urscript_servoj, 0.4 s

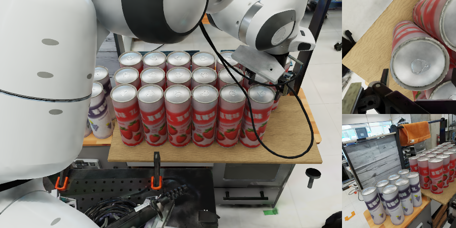R joints -26 35 -15 -100 13 136 -3, 526 -424 274, 3 -1 -100, 70 72 1, 88. Camera -131 -209 908, 66 6 -75, 5 -100 -4
servoj([-0.4453, 0.6036, -0.2637, -1.7446, 0.2256, 2.3748, -0.0477])
rq_move(1)

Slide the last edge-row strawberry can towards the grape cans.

servoj([-0.4367, 0.5353, -0.2771, -1.7502, 0.1886, 2.2762, -0.0269])
rq_move(0)
